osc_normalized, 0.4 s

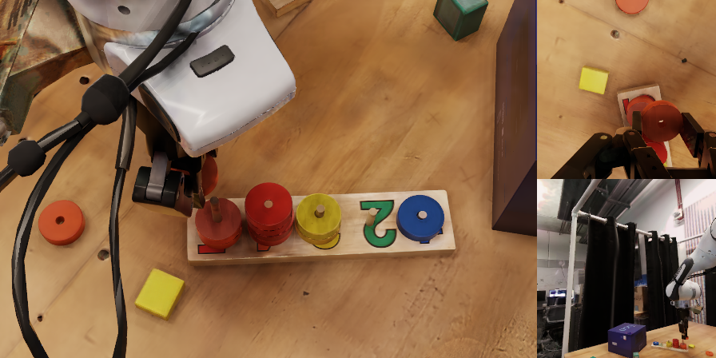R 555 -132 84, 2 0 -100, -51 86 -1, 36. Camera 768 -289 581, -30 34 -89, 75 67 0

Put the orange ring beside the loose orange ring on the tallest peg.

[0.053, -0.003, -0.027, 0.000, 0.004, -0.003, 1.00]
